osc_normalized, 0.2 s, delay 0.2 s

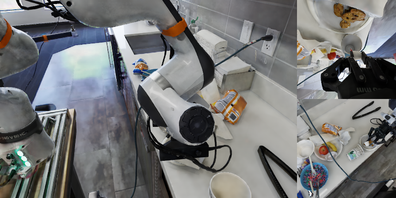R 480 -30 103, 12 76 -64, -99 17 1, 30. Camera 299 -532 564, 17 81 -56, 97 -23 -3

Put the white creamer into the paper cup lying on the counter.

[0.022, 0.059, -0.086, 0.006, 0.007, 0.020, 0.99]
